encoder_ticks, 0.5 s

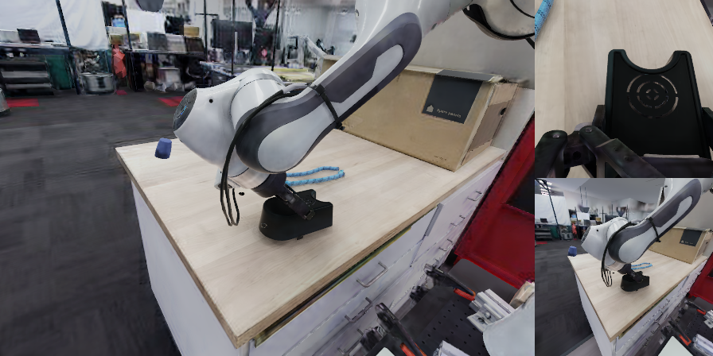R joints 3 32 39 -108 -45 87 -22, 450 180 58, -10 -73 -68, -99 13 1, 84. Camera 108 563 397, 68 -55 -48, -59 -80 9
2083,2415,2493,816,1534,3038,1800,84

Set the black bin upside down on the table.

2102,2422,2476,818,1531,3042,1803,44
